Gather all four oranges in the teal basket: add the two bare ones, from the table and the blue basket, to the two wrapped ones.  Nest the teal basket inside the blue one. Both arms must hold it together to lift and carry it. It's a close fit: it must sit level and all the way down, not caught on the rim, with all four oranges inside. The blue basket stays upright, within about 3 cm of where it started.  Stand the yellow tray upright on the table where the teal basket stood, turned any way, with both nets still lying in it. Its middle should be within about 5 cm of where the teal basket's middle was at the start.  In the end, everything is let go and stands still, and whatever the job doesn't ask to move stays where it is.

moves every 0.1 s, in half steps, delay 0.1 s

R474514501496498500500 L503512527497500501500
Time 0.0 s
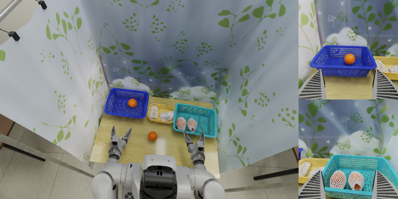C559 R588777353510536593599499489120e554726192 L459776359508537593600498492119e461728198

R446530501494496499500 L508524553495500501500
R442530500494494499500 L509520563495502501500e445602561
R444532500494492499500 L507518567495502501500e437600572
R442534500495488497500 L512520570495502504500
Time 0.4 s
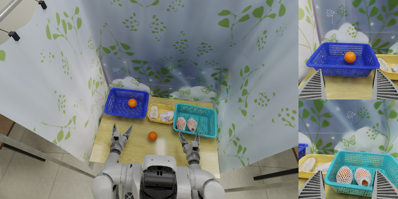C559 R579781353508540591600498492120e555726192 L460782367508541591600498492119e457740205

R442534500497488498500 L512518570496502502500
R440534499497488498500 L509522568496500502500
R439532501495486497500 L507524571495500501500
R444528500495486497500 L508522565e482560589
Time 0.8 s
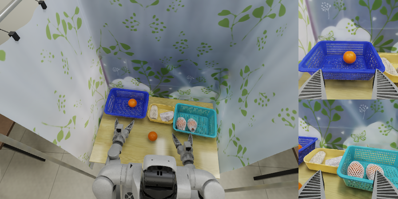C559 R567788352501543590600496501120e558727192 L462787380508545589600499491119e451757221

R443530499495484497500 L507520567496500502500e482552589
R437532497492482498500 L509528568493500503500
R444528500492486498500 L507522562
R444526500492486498500 L504520563496500502500
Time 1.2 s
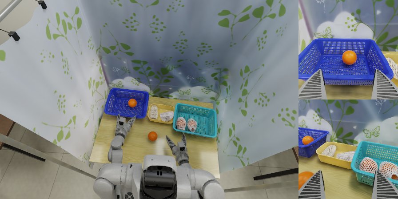C559 R554795352492548588599495512120e562731193 L464793394508549587600500491119e449767240

R440526499490482497500 L506528564493500500500
R452522499492486498500 L504520551
R454518503492486498500 L503520553496498502500
R444524500488482497500 L505530559493498503500
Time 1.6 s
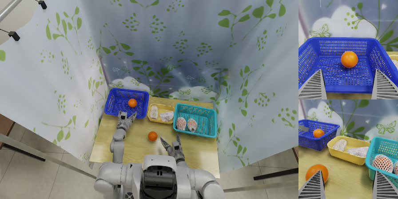C559 R545800351485553583598494521120e564736196 L465798403508552585600499491119e449772253

R442522503486482496500 L506532564492500502500
R448518506488484497500 L504528560492500502500
R454516510490486497500e500554544 L505524554492498502500
R459518510490488497500 L505522547492498502500
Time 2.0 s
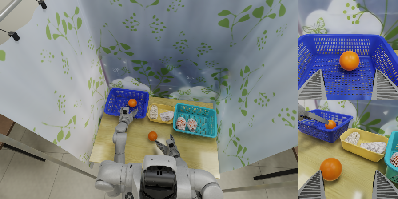C559 R534805350476561575594495533120e567746203 L466805414507557582600500491119e450774267

R463518511489490498500 L505520543495500501500
R471518510492492498500 L502518536495500501500
R482510510497496498500 L500512523
R484510507497496498500 L500508519e512500523
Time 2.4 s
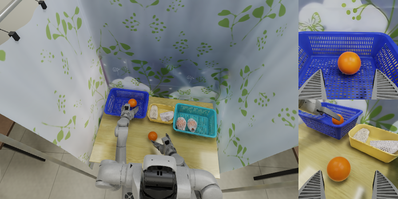C559 R527809352473566570592496540120e566755211 L468809421507561579600500492119e451774277

R485510505496496500500 L500512516497498501500e513500522
R487510506 L507510516
R490508506498498499500 L503506514497500501500
R489508503498496499500 L503506511
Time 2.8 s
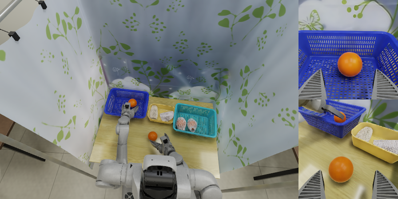C559 R524811352472568568591497542120e566757215 L467812424506562578600501492119e452774281

R492506505e482504510 L503506511498500499500
R492508502498498499500e477502507 L502506508
R486506501497498501500 L501504510498500499500
R489508503 L503506511
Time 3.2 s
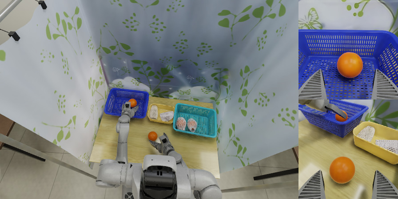C559 R523812353471569566590497543120e564758216 L468813426506563577600501492119e452773283

R495504504 L503504507
R497502501 L503500502
L503498502
L503498502
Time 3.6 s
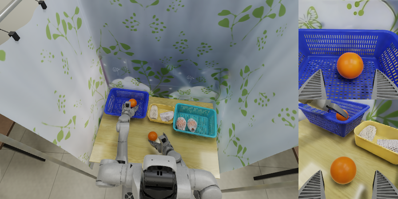C559 R522813353471569566590497543120e563759218 L468813426506564577600500492119e452773284

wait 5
R489514507497498501500 L502512515497500501500
R479528516 L505522531495498501500
R477532519497496501500 L505522535
R480526518 L506516534497500501500
R489514514500496500500 L501510522
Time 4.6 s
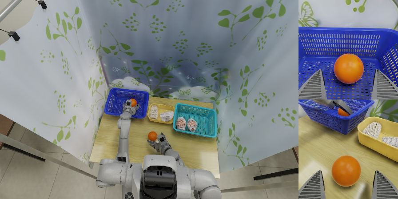C559 R518819356469571564589498546120e562761221 L469818432506566575600500492119e453772290

R492510514 L499508518497500501500
R493512512497498501500e482504515 L500510516
R491512511e478502513 L500508516
R494506510 L498506511
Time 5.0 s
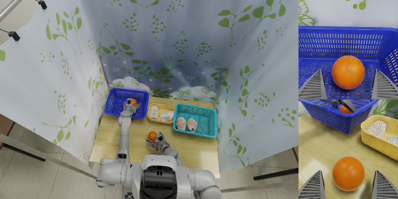C559 R516821357468571562588498547120e560763224 L470820435506567574600500492119e453771294

R499506509 L499504509497498501500
R499508509500498500500 L499506509
R499508509 L501506510
R498508508e486498503 L499508509
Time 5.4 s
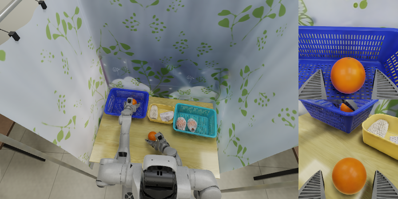C559 R515823359467572562588499548120e559763225 L470821437505568573600500493119e454771296

R497506505e484496500 L499504509
R501504503 L497502505
R502504501
R504502500
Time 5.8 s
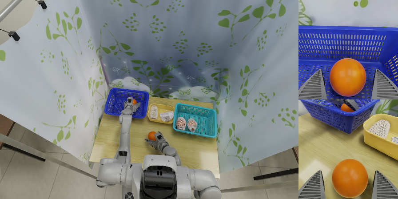C559 R514824359467571562588499548120e557763226 L470822438505568573600500493119e454770297

R504502500
R504500500
R504500500
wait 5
R502500501500500500460 L500500500500500500460
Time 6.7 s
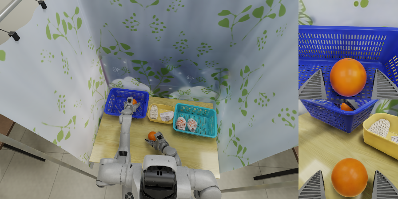C559 R515824359467572562588499548120e557763226 L470822438505568573600500493119e454770297

R500500500500500500460 L500500500500500500460
R500500500500500500473 L500500500500500500472
R497500501500500500491 L500500500500500500490
R497500501500500500491 L500500500500500500490
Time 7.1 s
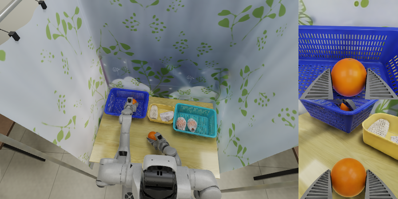C559 R515824360467572562588499548082e557763226 L470822438505568573600500493083e454770297

R500500500500500500491 L500500500500500500490
R507482504 L509484501
R517464507502504501490 L517468503501498498490
R533434519505506503490 L531440507507496497490
R544418524507508504490 L540424507509496496490
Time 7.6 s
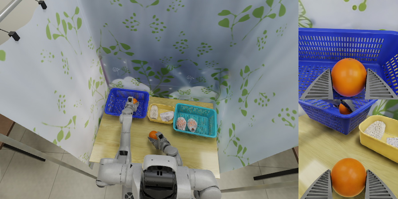C559 R517820360468571562589499546082e557764227 L472818438505568573600500494083e456770298

R534444520506506501490e497502505 L530450504507498497490
R513478510e489496498 L511480502
R497496501
hold
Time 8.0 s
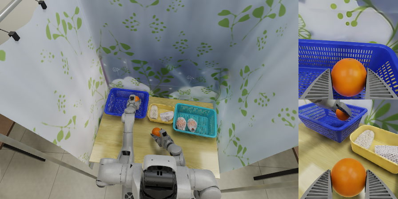C559 R523811363469569565590499543082e557764228 L476810439505565576600498495083e460770298

hold
hold
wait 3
R531476514503506502490 L527462493508500498490
R563452528506510506490 L556424489515500498490
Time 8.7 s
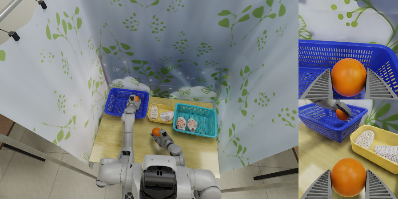C559 R523810363470569566590499543082e557764228 L477809439504564577600498496083e461770298

R569446529509510505490 L568428487516502493490
R555454525510508503490e483496501 L560450489513502494490
R547460523510508503490e477494500 L557458490513500494490
R530474513505506503490 L539474493508500495490
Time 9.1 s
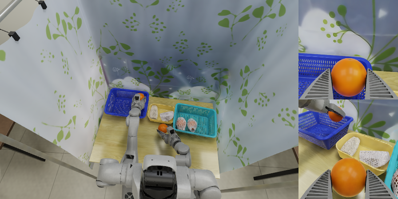C559 R536802369473565571593499537082e557765229 L489795437507556583600496494083e467771293

R533476515506504501490 L542480492509502493490e500504484
R544472519508504502490 L555476493511502493490e498506480
R554466523509506501490e477496507 L568472491512504491490
R533476515506504501490e474494505 L541484494506502494490
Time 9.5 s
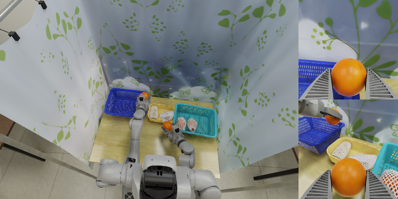C559 R546796373475561576594497533082e555765230 L501788436511548587599492493083e470772289

R534478518506504501490 L549486492505502491490
R549478520507506500490 L564484489508504491490
R555474525510506499490 L574484488509506489490e494504487
R554474527510506499490 L574494486504506489490e488504493
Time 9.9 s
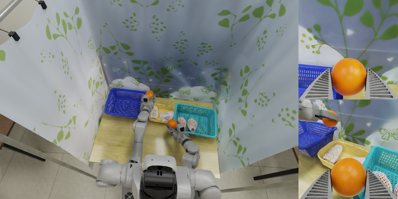C559 R554794375478558578595496530082e553765232 L510784435514543589599487490083e472772286

R554480527507506500490 L566496486503504490490
R552484526504504500490 L566496486503506490490
R554486527504504500490 L573498483502506489490e497500498
R555488528503506499490 L576502482502508489490e493500503
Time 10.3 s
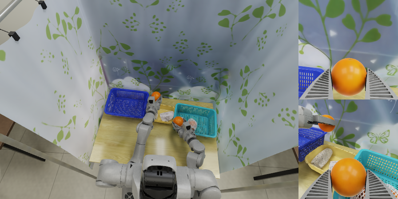C559 R566791380482555581596494526082e554767237 L524782432520539590597481486083e472772285

R552490526503506499490 L566504483500508493490
R554494527503506499490 L566504483498506492490
R556498526500504500490 L576504478496508491490
R552496526500504500490 L573506478496508491490e494498515
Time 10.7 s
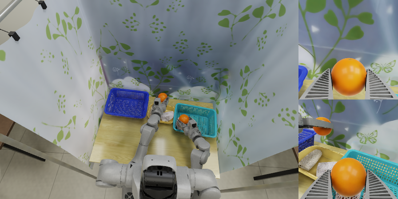C559 R578790384486555582597493521082e557770244 L538782429527538589595476482083e473772285

R552500526497506501490 L570510476493508491490e488500521
R555506525495506501490 L562512481494510494490
R555506525496506500490 L562508481494510494490
R554506523496508500490 L568512475491510495490
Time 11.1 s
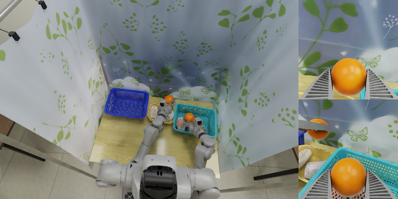C559 R590792389490558581598494517082e563773253 L552784424534540585593470477083e474771288

R555512521493508503490 L576516470487512495490e505492526
R553512520493508503490 L569516474489512496490e497492533
R549516520495508501490 L558520481489512498490
R550520518492508502490 L561528476487512499490
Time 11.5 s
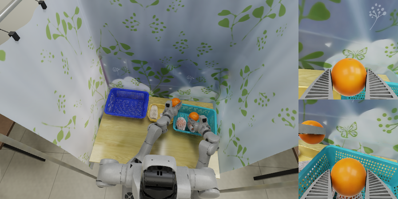C559 R600796392493561579599496512082e569774261 L565787419541546579590466472083e476769293

R545518515492506502490 L558522476487510499490
R545518515495506501490 L556526475486510501490e505486538
R547526514495508501490e509500531 L560534473483512501490e501484549
R535522511495506501490 L540530484487510502490
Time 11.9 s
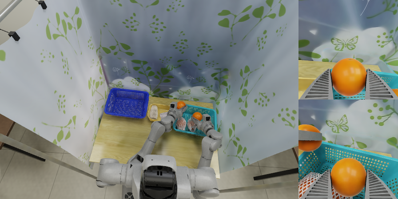C559 R608801393495565576600498508082e572774266 L576792414546553571588463470082e479767297

R533522510496506502490 L536536486486510503490
R541530510496508502490 L546546481483510506490
R539534509496508502490 L547552479483510509490e509474552
R530532508498508503490 L541548482484508507490e501472554
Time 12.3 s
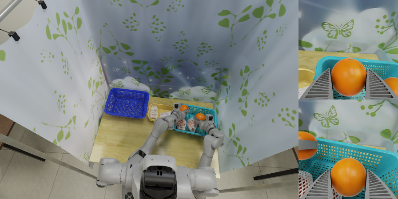C559 R616808395498568573600499503082e573774270 L584801411548562562587464468082e481763304

R526530506501506503490 L517550499490504508490
R523530504501506503490 L513548501490504508490
R521528503 L516542496491504507490
R516524505501504503490 L516534496494502506490e499476537
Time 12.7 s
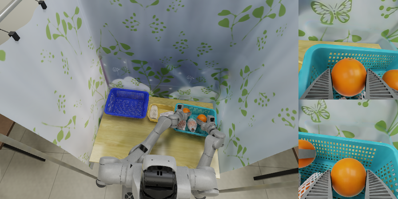C559 R621814395500569572600500499082e571774271 L588811409546569555589467467082e482759312

R511514504 L513522498e490482533
R507510504 L497520510498498503490
R509508505 L495520509498498503490
R509510505502502501490e483498509 L503520499496500502490
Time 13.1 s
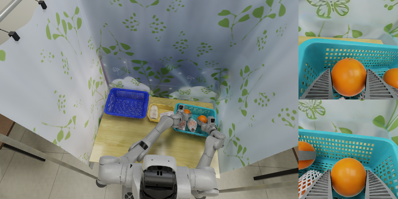C559 R623818395501569572600501498082e570774272 L590816409544572554590469468082e482755317

R507506504e483498509 L505512499e494486522
R501504505 L505510499497500501490e491486523
R504504505503502499490 L493514508
R505504503 L497514505
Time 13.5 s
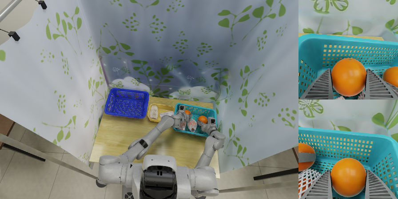C559 R624820395501569573600501497082e568774273 L591819409543573553590470468082e482753320

R504506500 L503514499499500502490
R505508499501502503490 L503514499e499486518
R504504500 L503506499e493486519
L492504509
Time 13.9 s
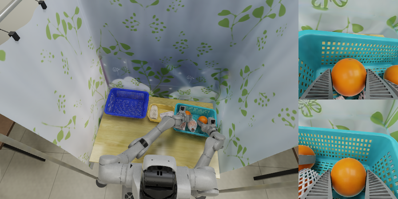C559 R625822395502568573600502496082e567774273 L591821408543574552590471467082e482752322

R502496504 L493502508
R502496504
R502496504
R501496503
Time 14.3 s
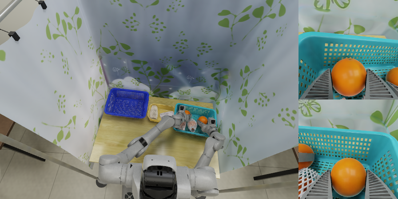C559 R625822395502568573600502496082e567774273 L591821409542574553590472468082e481751323

hold
hold
hold
hold
R502500501501500498517 L500500500499500502516
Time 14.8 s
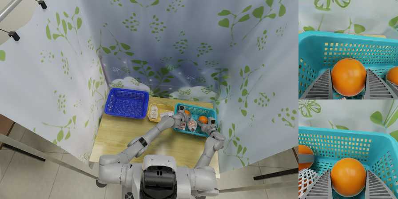C559 R625822395502568573600502496082e567774273 L590821409542574553590471468082e481751323

R502500501501500498517 L500500500499500502516
R498500499500500500513 L501498498500500500513
hold
L498504499
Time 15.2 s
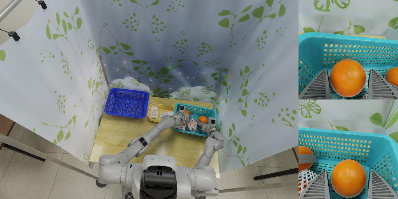C559 R625821395502568574600502496097e567774273 L591820409542574553590471468097e481751324

L498504499
hold
R501486498501500498500 L494468499510502503500
R504468498502500497500 L489436498519504507500
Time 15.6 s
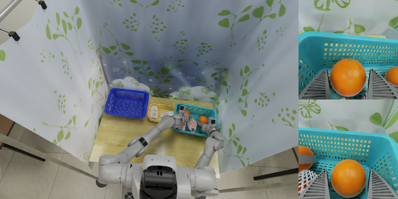C559 R625821395502567574600502496097e567774273 L590820409542574553590472468097e481751323

R507442492505504491500 L483420497530504508500
R506424490508506486500 L475420495538504511500
R512426488512510484500 L468434491541500510500
R517434487515512483500 L463448492539496509500
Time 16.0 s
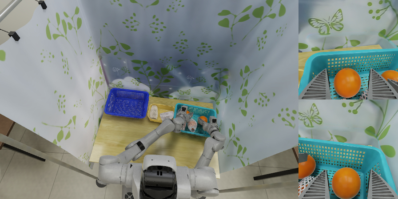C559 R627809394509563577600495492097e565774270 L587804408539563567591486461097e477756319

R526450488516510481500 L455466494536492510500
R533462492514508480500 L449476495533490510500e484540441
R522482494509506489500e495500469 L467490497519494507500e498532445
R515494498506504494500e509502473 L479506485509496505500
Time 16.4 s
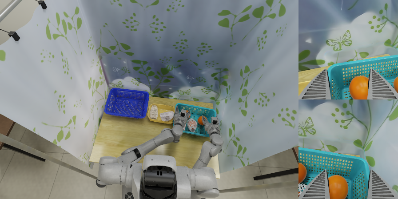C559 R633798393522553582597484484097e558773265 L578797408530547583593503464097e472763311

R521500496504502493500 L473502491511494509500
R514500499 L475500495509494508500e507516465
R514506499500502496500 L479502497506494506500e514516457
R513506501 L489508487501496503500
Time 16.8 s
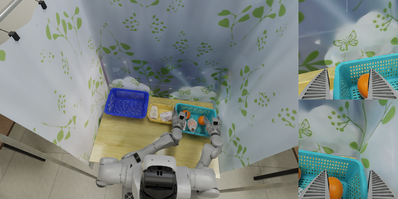C559 R636798392525550583597481482097e560773261 L572797407524543587595510469097e473766305

R512506500502502497500e516502484 L489508487500496504500
R509504501e518502481 L489502496502496504500
R508508498 L492500498502496504500e516508470
R506506501 L493502496e519508465
